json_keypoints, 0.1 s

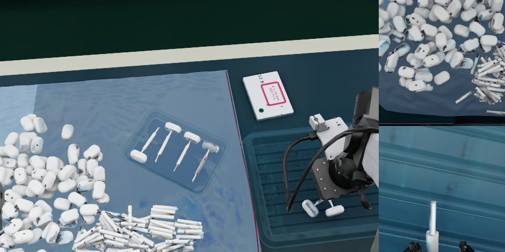R 371 -289 29, 22 5 -97, 21 -98 0, 21. L 274 229 312, 45 0 -90, 0 -100 1, 94. Camera 55 -13 805, 51 -5 -86, -9 -100 0
{"right": {"points": [344.9, -294.6, 145.9, 366.7, -268.7, 29.0, 375.3, -308.9, 28.9]}, "left": {"points": [220.7, 229.1, 419.3, 274.3, 171.6, 312.2, 274.0, 285.6, 311.6]}}

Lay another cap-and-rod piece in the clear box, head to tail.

{"right": {"points": [346.6, -291.6, 140.3, 366.6, -265.0, 23.1, 375.0, -305.8, 22.7]}, "left": {"points": [220.6, 229.0, 419.4, 274.1, 171.6, 312.2, 274.0, 285.6, 311.7]}}
